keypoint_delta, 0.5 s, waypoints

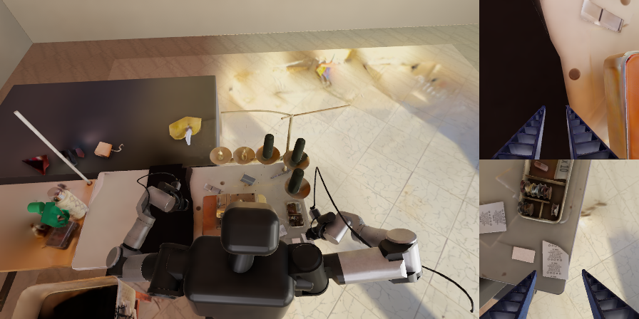R 351 1241 398, -13 96 27, 96 5 28, 60. L -298 1218 531, 17 94 31, 99 -16 -5, 30. Camera 1313, -1 83 56, 100 1 0

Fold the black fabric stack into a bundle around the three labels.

R483539516534516442527508434 L541530470485512470494508457
